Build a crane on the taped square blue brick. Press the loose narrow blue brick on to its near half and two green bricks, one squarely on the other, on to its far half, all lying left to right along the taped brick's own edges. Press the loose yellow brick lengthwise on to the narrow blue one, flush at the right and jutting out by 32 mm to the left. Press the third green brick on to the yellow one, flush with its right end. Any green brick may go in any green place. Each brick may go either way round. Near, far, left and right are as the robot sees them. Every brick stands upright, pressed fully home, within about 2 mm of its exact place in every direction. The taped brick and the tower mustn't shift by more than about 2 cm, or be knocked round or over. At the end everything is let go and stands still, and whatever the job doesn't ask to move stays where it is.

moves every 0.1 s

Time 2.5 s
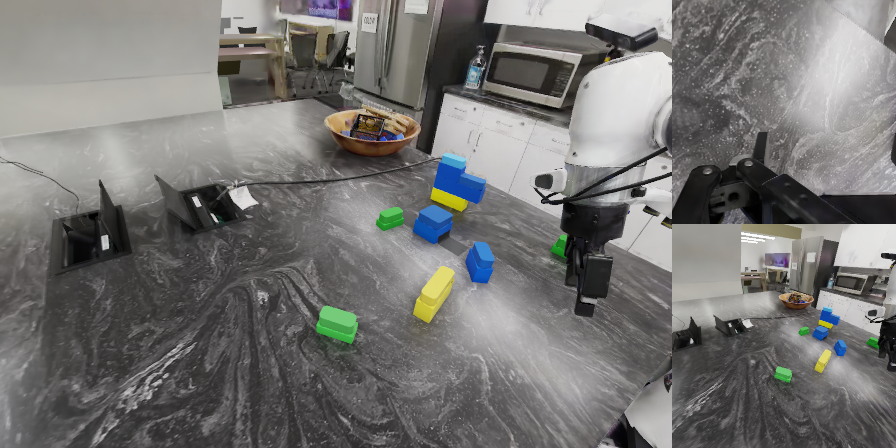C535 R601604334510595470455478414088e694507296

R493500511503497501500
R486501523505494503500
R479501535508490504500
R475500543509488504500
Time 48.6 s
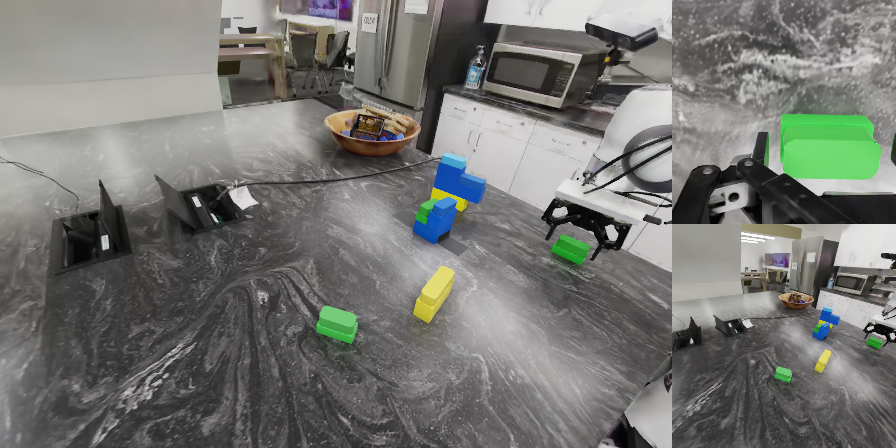C535 R638621388500600499434501575087e678503288

R503505498
R503504498
R503504498
R503502498
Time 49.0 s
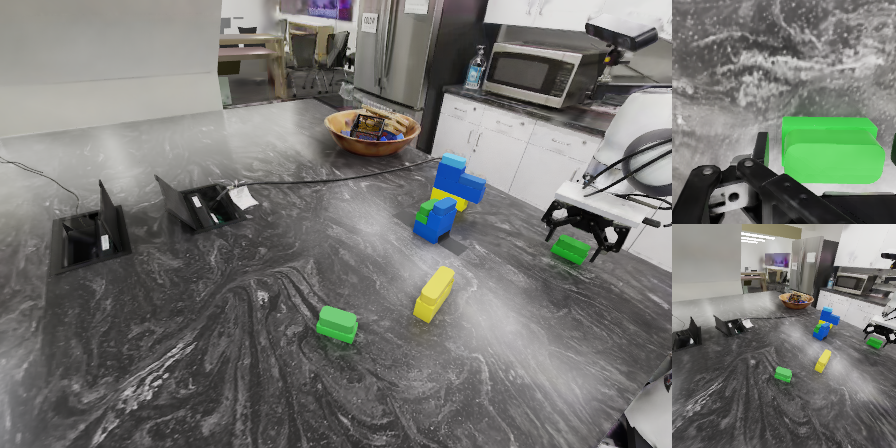C535 R638622388500600500434500575087e678503288

R502501499
R502499499
R501498500
R501498500
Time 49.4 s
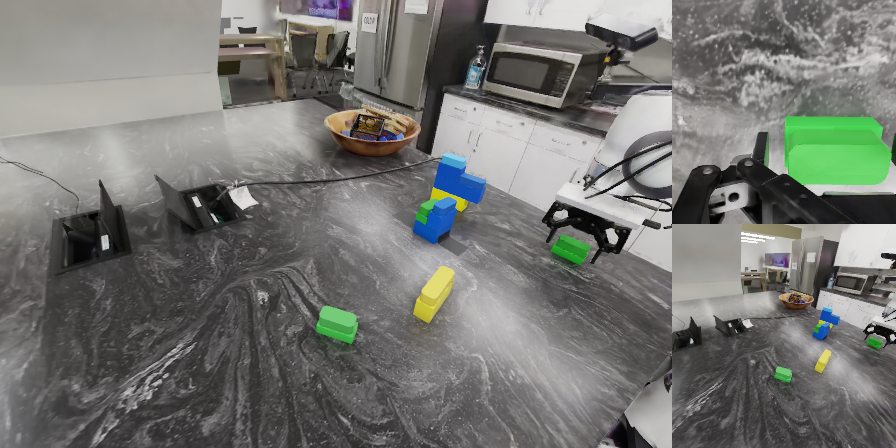C535 R638623388500600500435500576087e678503288

R500498499
R500498499
R499498499
R499498499
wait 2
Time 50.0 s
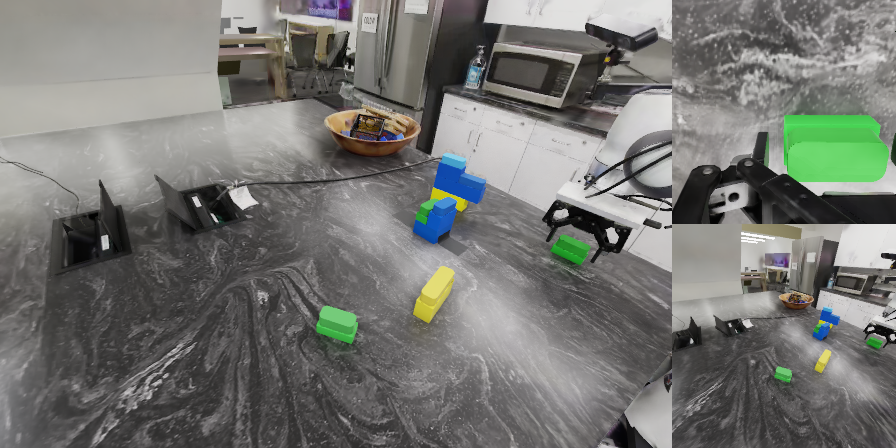C535 R638622388500600500435499576087e678504288

hold
hold
hold
hold
hold
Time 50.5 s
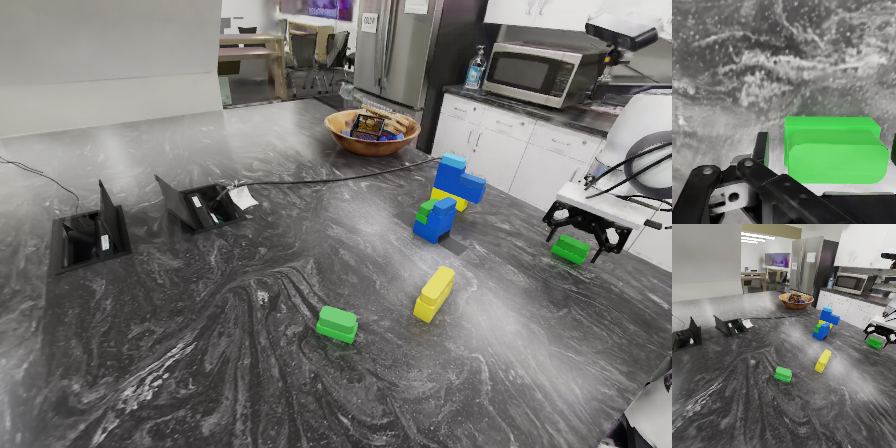C535 R638622388500600501435499576087e678504287

R501500500499501500460
R501500500499501500460
R501500500499501500460
R500500499499500500460
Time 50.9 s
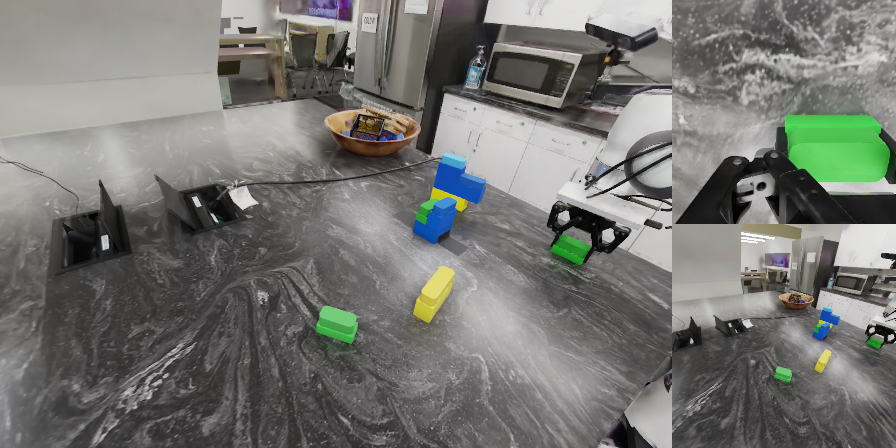C535 R638622388500600501435499576063e678504287

R500500499499500500460
R499500499499500500460
R499500500499500500460
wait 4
R497488501499497500490
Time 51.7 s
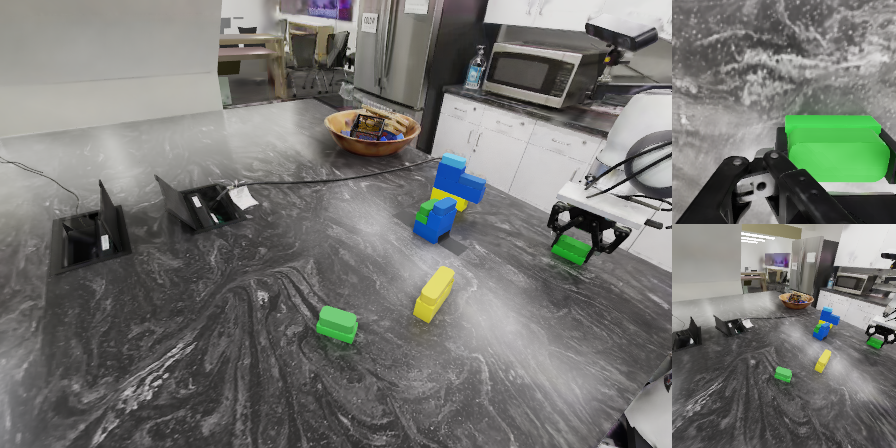C535 R639622388500600500435500576063e678504287

R495476502500493500490
R481466507500486500490
R468459512501479501490
R456463514501476502490
